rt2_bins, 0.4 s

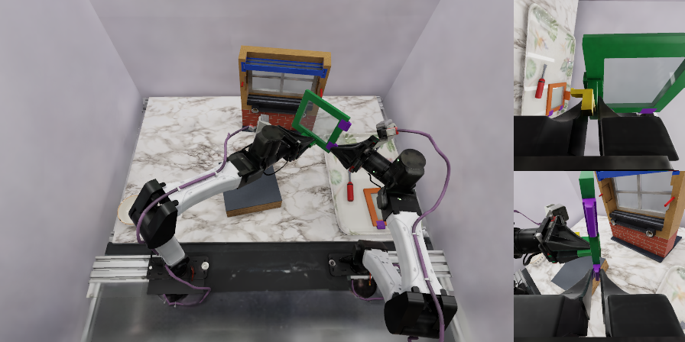R 277 -200 299, 75 67 1, 64 -71 -30, 9. L 317 -122 283, 69 -67 -27, 17 -20 96, 12. Camera -167 47 949, 50 -1 -87, -2 -100 0

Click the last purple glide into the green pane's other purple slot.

0 128 128 128 128 128 128 196 131 130 129 128 128 129 255
